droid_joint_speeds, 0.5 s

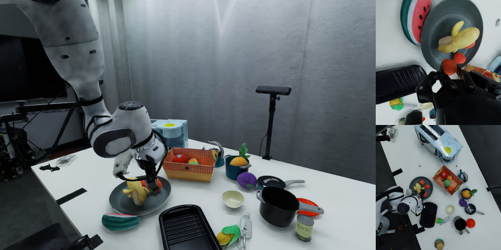R joints -8 15 23 -150 28 182 23, 485 112 94, 27 15 -95, 56 78 28, 44. Camera 110 -418 499, 71 65 -27, 66 -75 -5

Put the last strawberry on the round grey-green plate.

[-0.01, 0.23, 0.04, 0.04, 0.00, 0.19, -0.03, 0.96]
